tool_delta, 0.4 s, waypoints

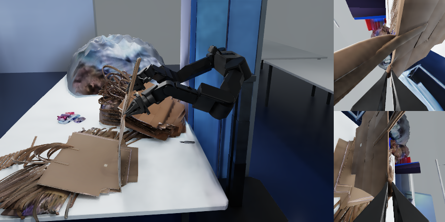R -220 476 1628, -61 43 -67, -53 -84 -5, 9. L -179 468 1239, -80 44 -42, 47 88 4, 8. Camera 884, 0 34 94, 100 0 0

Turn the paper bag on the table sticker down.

R502502499499501500491 L501501500500500500492
